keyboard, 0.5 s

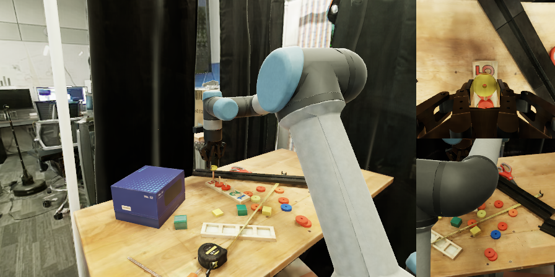R 12 345 908, -1 100 1, 79 0 62, 33. Camera 444, -1 25 97, 100 3 0

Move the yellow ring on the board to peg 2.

> d45 f19 s49 i9 j7 x16
